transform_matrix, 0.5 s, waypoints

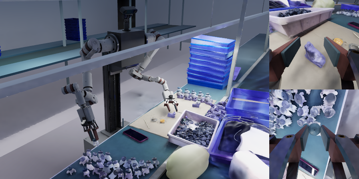R 534 -715 111, 38 6 -92, -89 -26 -38, 27. L 556 11 63, 74 -54 -39, -56 -82 7, 51. Base. Camera 1630 -1481 892, -66 66 -34, 71 71 0
right matrix: 0.266 -0.888 0.376 0.534 -0.963 -0.262 0.064 -0.715 0.042 -0.379 -0.924 0.111; gripper: 0.027
left matrix: 0.363 -0.565 0.741 0.556 -0.170 -0.822 -0.543 0.011 0.916 0.072 -0.394 0.063; gripper: 0.051
base: 0.000 0.000 0.000

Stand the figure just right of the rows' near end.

right matrix: 0.267 -0.887 0.376 0.534 -0.963 -0.262 0.064 -0.715 0.042 -0.379 -0.925 0.111; gripper: 0.000
left matrix: 0.478 -0.036 0.878 0.534 0.016 -0.999 -0.050 0.001 0.878 0.038 -0.477 0.050; gripper: 0.052
